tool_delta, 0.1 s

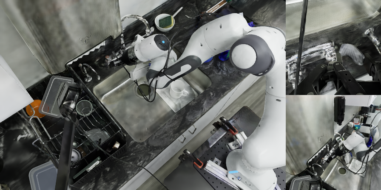R -133 958 663, -61 76 22, -70 -39 -59, 39. Camera 1209, 0 89 46, 100 -1 0

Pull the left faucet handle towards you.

R502494506499502491499
